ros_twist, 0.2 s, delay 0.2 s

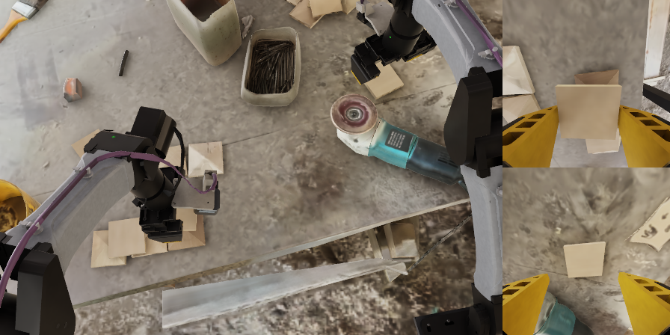R 504 -281 60, 11 8 -99, 30 -95 -5, 92. L 291 167 51, -6 -9 -99, -99 15 4, 68. Camera -7 -7 849, 41 3 -91, -17 -98 -11

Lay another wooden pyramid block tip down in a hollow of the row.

right_twist: {linear: {x: 0.000, y: 0.000, z: 0.000}, angular: {x: 0.00, y: 0.00, z: 0.00}}
right_gripper: {position: 0.093}
left_twist: {linear: {x: -0.021, y: 0.030, z: -0.043}, angular: {x: -0.03, y: -0.01, z: 0.09}}
left_gripper: {position: 0.026}
